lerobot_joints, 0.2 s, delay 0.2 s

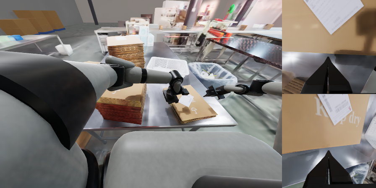R joints -50 74 -62 -68 -5 -40 -37, 473 -434 48, 33 32 -89, 89 21 41, 0. L joints -67 1 -79 -88 62 65 3, 421 -147 43, 17 -20 -97, -98 -17 -14, 0. Torso joints 517. Base. Camera 63 61 499, 69 0 -72, 0 -100 0
{"right_j1.pos": -50.4, "right_j2.pos": 74.5, "right_j3.pos": -62.5, "right_j4.pos": -68.2, "right_j5.pos": -4.9, "right_j6.pos": -40.0, "right_j7.pos": -36.6, "right_grip.pos": 0, "left_j1.pos": -67.3, "left_j2.pos": 0.9, "left_j3.pos": -79.4, "left_j4.pos": -87.6, "left_j5.pos": 62.0, "left_j6.pos": 65.0, "left_j7.pos": 3.4, "left_grip.pos": 0, "t1.pos": 517.4, "forward.pos": 0.0, "left.pos": 0.0, "turn_left.pos": 0.0}

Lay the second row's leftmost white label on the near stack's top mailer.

{"right_j1.pos": -52.6, "right_j2.pos": 79.2, "right_j3.pos": -64.6, "right_j4.pos": -71.3, "right_j5.pos": -3.2, "right_j6.pos": -41.5, "right_j7.pos": -37.6, "right_grip.pos": 0, "left_j1.pos": -68.5, "left_j2.pos": 3.6, "left_j3.pos": -77.3, "left_j4.pos": -94.6, "left_j5.pos": 70.6, "left_j6.pos": 68.1, "left_j7.pos": 11.6, "left_grip.pos": 0, "t1.pos": 517.4, "forward.pos": 0.0, "left.pos": 0.0, "turn_left.pos": 0.1}
